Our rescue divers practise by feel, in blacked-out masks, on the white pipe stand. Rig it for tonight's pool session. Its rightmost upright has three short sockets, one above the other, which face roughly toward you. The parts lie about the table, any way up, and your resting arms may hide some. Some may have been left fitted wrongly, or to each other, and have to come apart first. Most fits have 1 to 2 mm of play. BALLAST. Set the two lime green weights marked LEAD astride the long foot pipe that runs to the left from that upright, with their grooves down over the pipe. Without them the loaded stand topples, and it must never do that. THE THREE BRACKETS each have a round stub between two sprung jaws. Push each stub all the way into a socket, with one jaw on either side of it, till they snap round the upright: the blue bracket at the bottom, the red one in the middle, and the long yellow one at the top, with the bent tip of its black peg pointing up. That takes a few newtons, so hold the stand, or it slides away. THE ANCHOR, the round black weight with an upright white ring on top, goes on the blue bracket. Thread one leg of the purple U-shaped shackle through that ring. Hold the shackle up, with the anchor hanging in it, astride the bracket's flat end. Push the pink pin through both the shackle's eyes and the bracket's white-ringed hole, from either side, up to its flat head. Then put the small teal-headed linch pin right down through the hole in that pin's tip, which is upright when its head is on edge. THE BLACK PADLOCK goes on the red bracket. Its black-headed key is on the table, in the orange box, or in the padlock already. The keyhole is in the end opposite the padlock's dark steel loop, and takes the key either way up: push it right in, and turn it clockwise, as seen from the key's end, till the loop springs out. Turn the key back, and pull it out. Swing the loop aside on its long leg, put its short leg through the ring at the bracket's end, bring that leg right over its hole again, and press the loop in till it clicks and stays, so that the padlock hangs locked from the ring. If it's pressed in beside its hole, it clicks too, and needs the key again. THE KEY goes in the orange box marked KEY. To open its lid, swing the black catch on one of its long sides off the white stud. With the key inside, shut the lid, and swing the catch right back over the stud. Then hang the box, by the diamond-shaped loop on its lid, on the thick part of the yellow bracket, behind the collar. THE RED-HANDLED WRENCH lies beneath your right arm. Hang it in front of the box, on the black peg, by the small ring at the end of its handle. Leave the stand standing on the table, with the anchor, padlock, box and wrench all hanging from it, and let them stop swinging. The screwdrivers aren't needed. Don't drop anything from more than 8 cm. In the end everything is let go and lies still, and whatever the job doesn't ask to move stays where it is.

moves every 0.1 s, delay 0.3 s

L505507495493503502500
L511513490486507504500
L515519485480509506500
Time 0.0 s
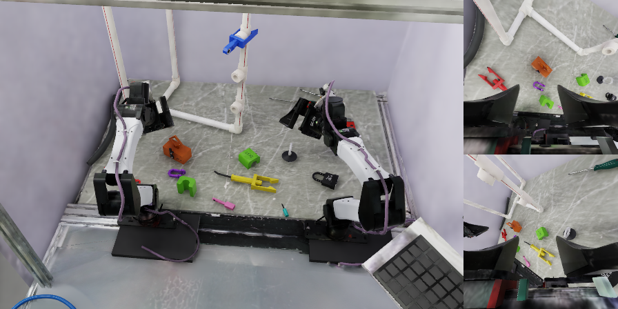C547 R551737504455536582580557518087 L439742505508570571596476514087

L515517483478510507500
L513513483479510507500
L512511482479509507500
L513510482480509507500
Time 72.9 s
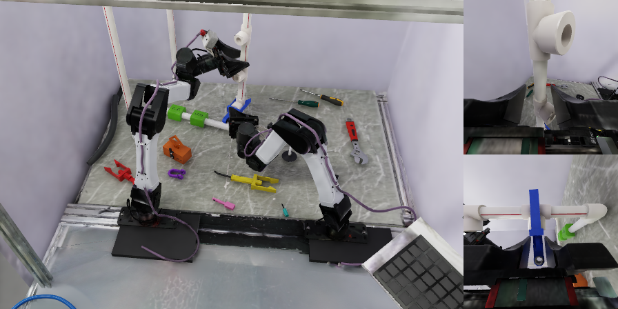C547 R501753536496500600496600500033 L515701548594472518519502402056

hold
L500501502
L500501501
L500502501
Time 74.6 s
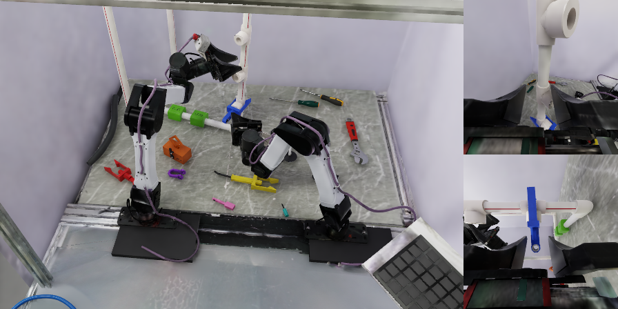C547 R505755527492501600499600498051 L505706548594473522523497403056

R511478497503492476500 L467527478487482502500
R512482499503491472500 L463529483486477503500
R512489502502492469500 L461531488485475504500
R510497501501491467500 L460536490484474504500
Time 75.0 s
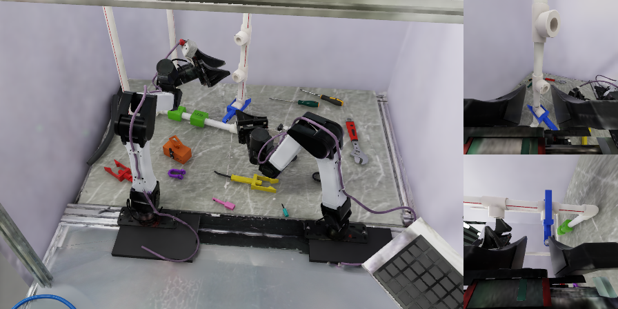C547 R508743523487496599507600505051 L496707539592475531530493405056

R508500500502491466500 L460540491482474504500
R507499500502490466500 L460544491481474505500
R507498502504490467500 L460545490480474505500
R506496503504490468500 L459545489481474505500
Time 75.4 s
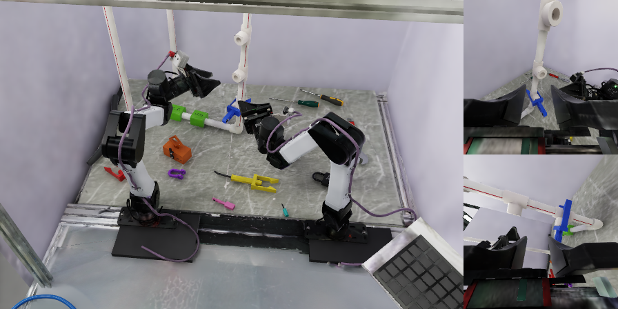C547 R511734523478493597529595513051 L486712533583482552550483415056

R505491505506490469500 L459548488480474505500
R503486506507490471500 L458550488479474505500
R502482508509490472500 L458551487479474505500
R503481509510490472500 L458551486478474505500
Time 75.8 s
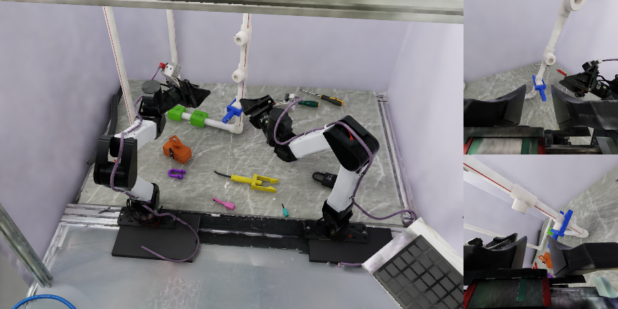C547 R514731523468495595553582522051 L476719528569493572568473432056

R504481510510491472500 L459552484478475505500
R504480510511491473500 L459552483478475505500
R504477511512491473500 L460553481477476504500
R504476513512490474500 L460554480477475504500
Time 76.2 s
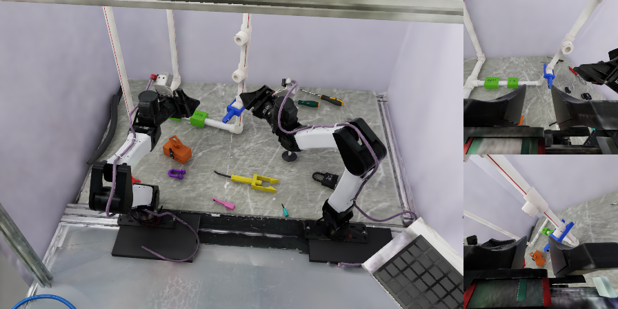C547 R515724526459495591568565535051 L465727523551507586582466454056

R505475515513490474500 L460553480477475503500
R505475516513490475500 L460553479477475503500
R505476518514491475500 L460552478477475503500
R503479519514491475500 L460551477478475503500
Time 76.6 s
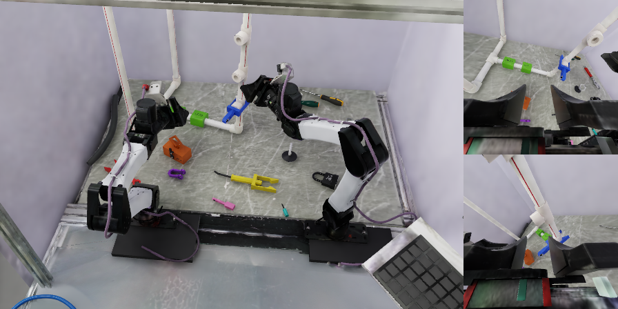C547 R516715530449494586577543548051 L454737517530523593591464479056

R499484526512491476500 L459549476479475503500
R495490532510492477500 L459548475479474503500
R495502526505494483500 L459547475479474502500
R497511516501496488500 L459547474479474502500
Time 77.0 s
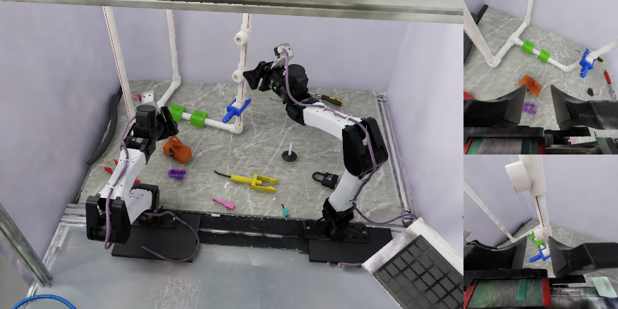C547 R517702534441489580578517560051 L444747511509540591594466505056

R500516508498498493500 L459545474480474502500
R502512507498500496500 L460544473481474503500
R503509508498501498500 L462544472481475503500
R504508508 L462544472480475503500
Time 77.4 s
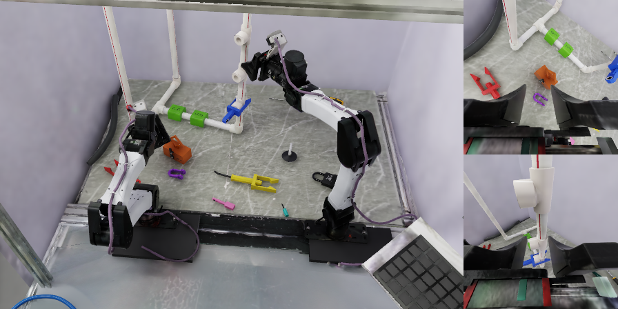C547 R515700539435493576576503565051 L432756504487554583590471532056

R504508508 L471535479485481502500
R503505506 L474532480486482502500
R501500503 L477529481488484502500
R500497500 L477528481488484502500
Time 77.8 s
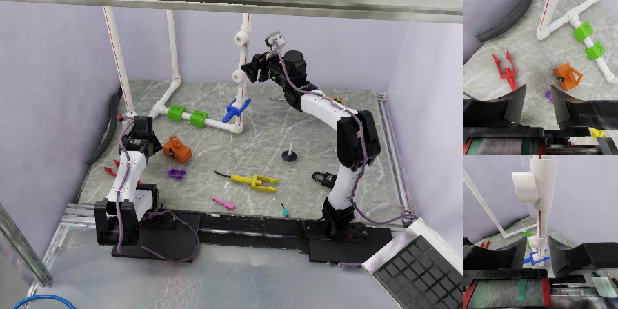C547 R515702540435495576576502565051 L422765497469565569581481555056

R500495499 L481525484490487501500
R500497499 L484522486491489501500
R500498499 L486520487492490501500
L487520488492491501500
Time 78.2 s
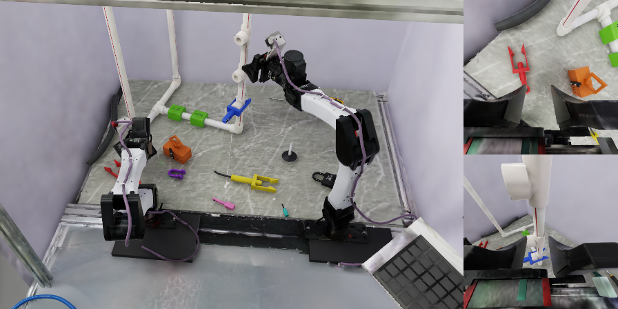C547 R516703541435496576576503565051 L416770493460570559574488566056

R500498499 L488520488493491501500
L488519488493492501500
L489517489494492501500
L489517489494492501500
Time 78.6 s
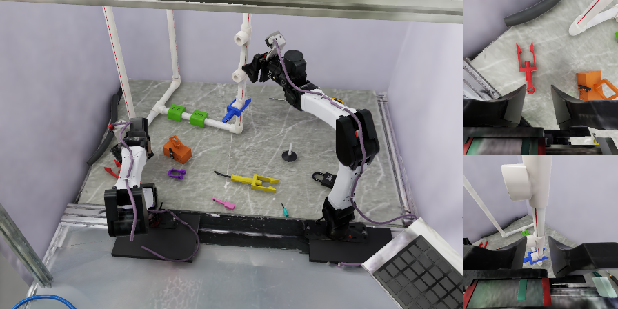C547 R516703541435496576576503565051 L413772491456573552570491571056

L490517490494492501500
L492515491495493501500
L493513493496495500500
L495511494498496500500
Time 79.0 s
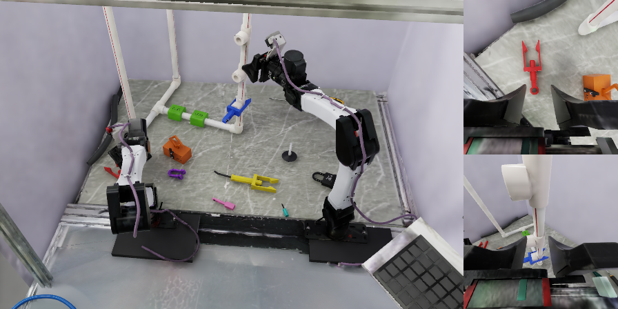C547 R516703541435496576576503565051 L411774489453574547566495575056

L495510494498496500500
L497510495498497500500
L497511495497498500500
L497509497
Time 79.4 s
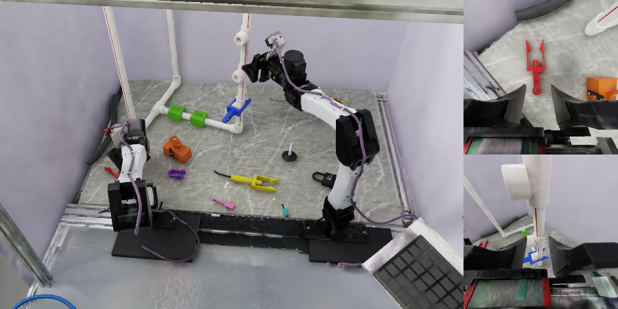C547 R516703541435496576576503565051 L410775488451575545564496576056

L498505499
L499501501
L499499502
L499499502
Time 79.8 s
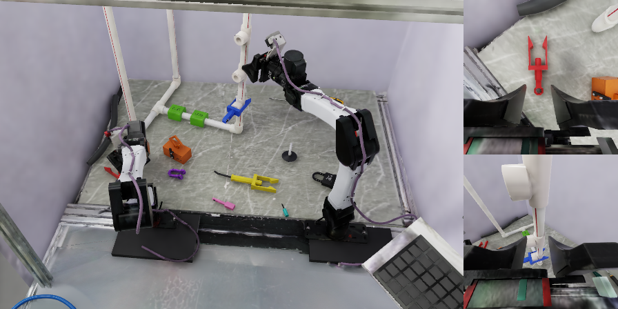C547 R516703541435496576576503565051 L410778487451576542563498577056

hold
hold
hold
hold
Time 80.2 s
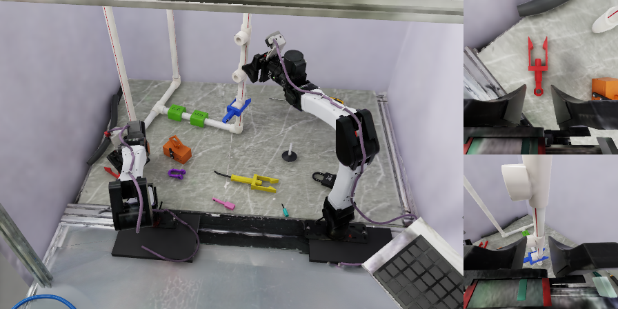C547 R516703541435496576576503565051 L410778487451576543563497578056

L498510501500500500474
L496518503500500500474
L495520504500500500482
L495517507
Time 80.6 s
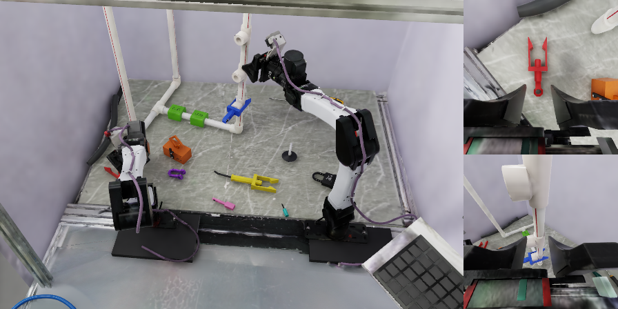C547 R516702541435495576576503565051 L409778488450575543563497578049

L496511510502503501500
L497510511502504501500
L499507509502504500500
L499505509502504500500
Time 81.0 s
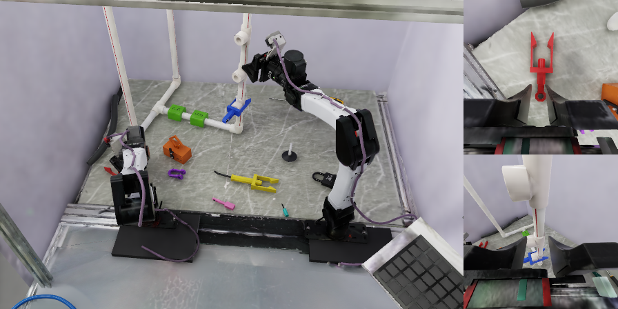C547 R516702541435495576576503565051 L407786487449577539560499580031

L500505508502504500500
L500507508501504499500
L500508507501504499500
L500507507501504499500
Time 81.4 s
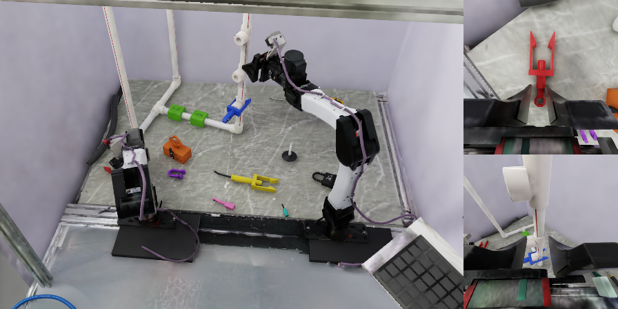C547 R516702541435495576576503565051 L406788488448576540560499580031

L502503507501504499500
L503501506501505499500
L504501503500504499500
L504502502499504499500
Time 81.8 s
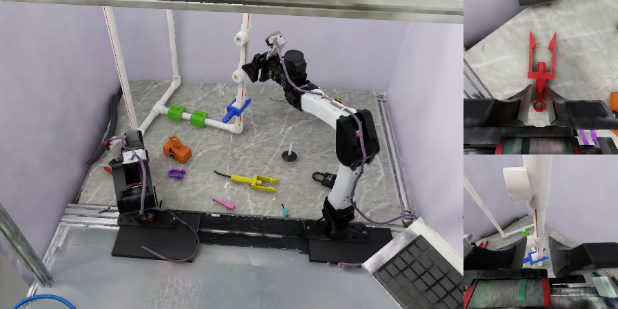C547 R516702541435495576576503565051 L405790489448575540560499580031

L504502502499504499500
L504501502499504499500
L504501501499504499500
L504501501499503499500
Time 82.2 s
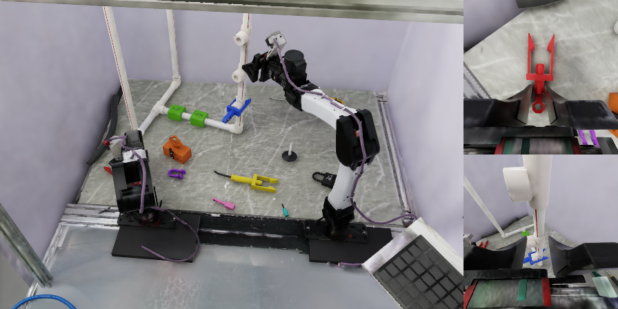C547 R516702541435495576576503565051 L405790489448575541560498580031

L503501500
L503501500
L502501499
L502501500
